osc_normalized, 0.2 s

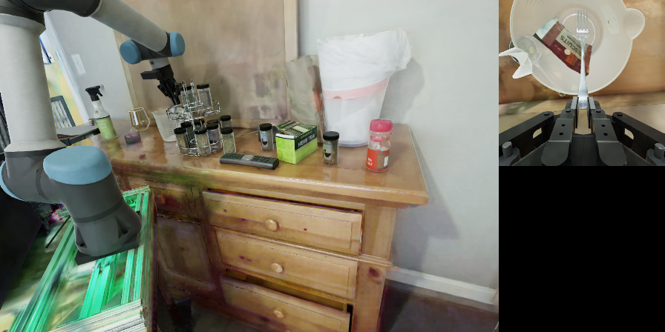R 253 591 151, 16 14 -98, -66 75 0, 11. Camera 224 -609 355, 24 86 -44, 94 -32 -12

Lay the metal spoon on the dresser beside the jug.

[0.002, 0.004, 0.048, 0.000, 0.000, 0.000, 1.00]
